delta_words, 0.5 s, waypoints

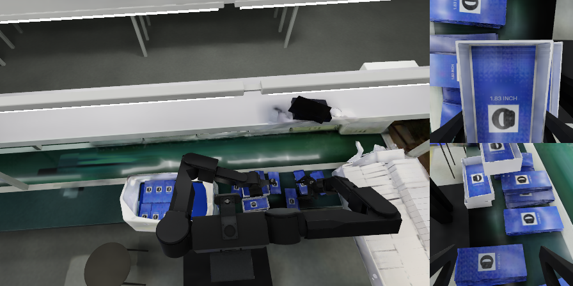R 424 1217 394, -77 63 8, 11 0 99, 85. L 201 1238 409, 21 98 4, 8 2 -100, 69. Camera 1374, -2 87 49, 100 2 0

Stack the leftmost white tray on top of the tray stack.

R right 0 open 1 L right 5 down 42 near 54 tipnear 2 cw 2 close 2
